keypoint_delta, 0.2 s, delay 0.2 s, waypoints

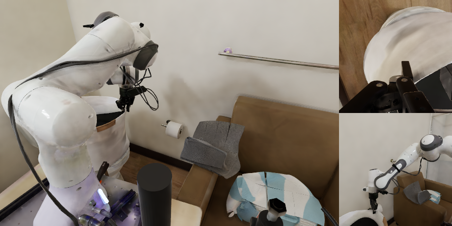R -275 629 1041, -11 99 -4, -58 -9 -81, 35. Camera 571, 0 53 85, 100 0 0

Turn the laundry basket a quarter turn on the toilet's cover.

R484507499499500503502499491
